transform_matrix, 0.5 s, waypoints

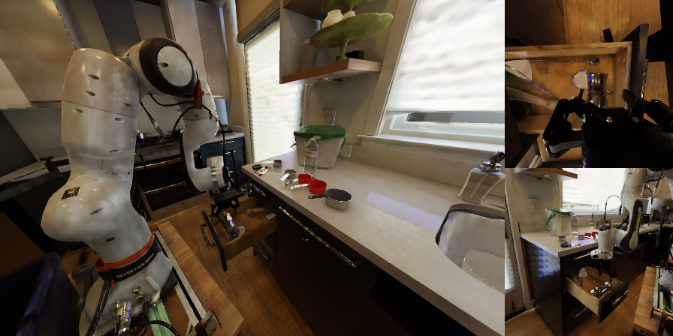R 365 66 -172, -4 -15 -99, -95 31 0, 88. Camera 54 -466 379, 64 65 -41, 69 -72 -7
matrix: -0.305 -0.951 -0.044 0.365 -0.940 0.308 -0.148 0.066 0.154 -0.004 -0.988 -0.172; gripper: 0.088

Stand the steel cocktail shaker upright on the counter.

matrix: -0.296 -0.954 -0.039 0.371 -0.946 0.299 -0.124 0.066 0.130 0.000 -0.991 -0.174
